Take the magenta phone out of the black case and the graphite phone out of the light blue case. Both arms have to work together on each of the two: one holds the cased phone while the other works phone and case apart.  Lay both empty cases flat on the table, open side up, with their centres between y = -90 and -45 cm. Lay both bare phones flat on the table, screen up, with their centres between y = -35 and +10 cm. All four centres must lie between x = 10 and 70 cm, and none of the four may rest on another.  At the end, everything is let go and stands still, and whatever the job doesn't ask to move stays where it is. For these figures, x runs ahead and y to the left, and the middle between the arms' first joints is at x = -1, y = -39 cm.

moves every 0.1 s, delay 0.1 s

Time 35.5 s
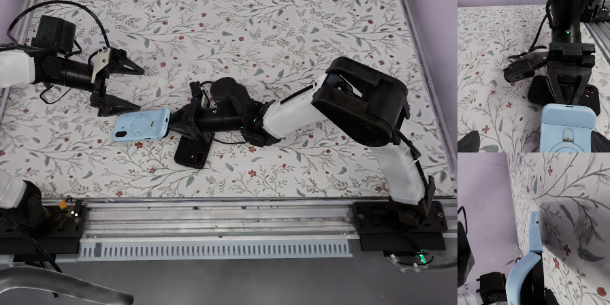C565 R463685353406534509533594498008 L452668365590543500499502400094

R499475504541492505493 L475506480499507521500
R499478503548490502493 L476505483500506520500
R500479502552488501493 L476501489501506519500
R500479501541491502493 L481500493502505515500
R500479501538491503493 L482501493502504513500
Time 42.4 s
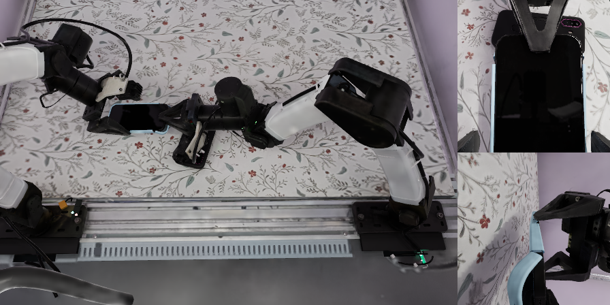C565 R462679353404524512477403504008 L446683356566574490486499401094

L499503500
hold
hold
hold
hold
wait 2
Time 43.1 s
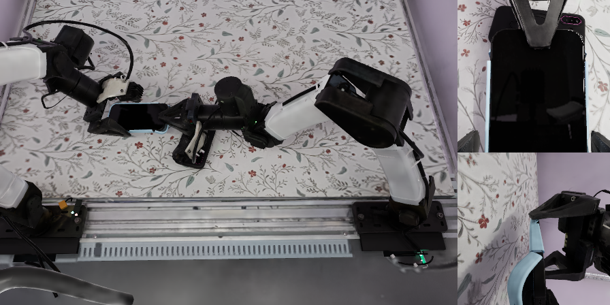C565 R462679353403523512477403504008 L446685356566574489486498401094

L499500499500500500467
L499500499500500500467
L499500499500500500478
L500499499501500500486
R499497499499500497493 L500500499501500502486
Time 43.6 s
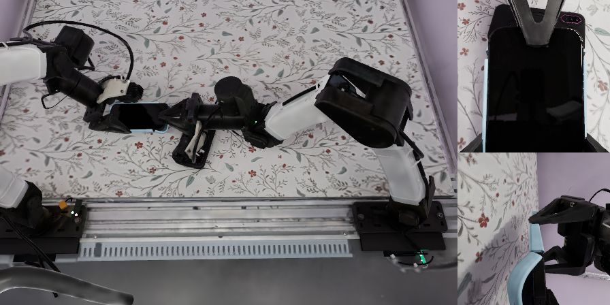C565 R462679354404523512477403504008 L446685356566575489486497401075

R498494500499500494493 L500501500501500504487
R498494500499500495493 L500501500501500504490
R498491499499500493493 L501500499501500504490
R499490498499500492493 L502499499501500504490
R499489498499500492493 L503497500
